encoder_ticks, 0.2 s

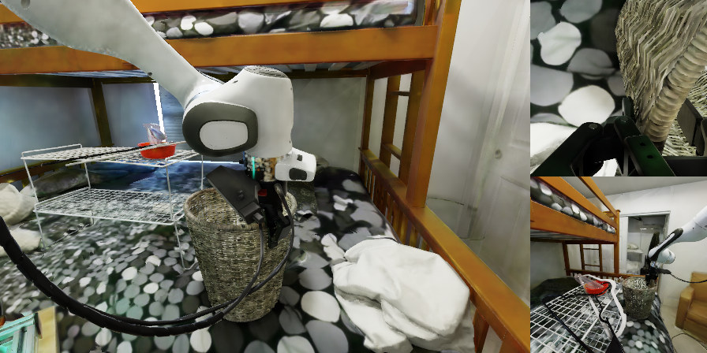R joints 0 0 -11 -133 19 139 -21, 527 -69 242, 14 18 -97, 7 98 20, 40. Camera 219 -473 549, 57 76 -31, 80 -61 -2
2044,2044,1922,530,2267,3625,1807,40

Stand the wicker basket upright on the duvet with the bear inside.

2045,2037,1919,526,2265,3621,1807,40
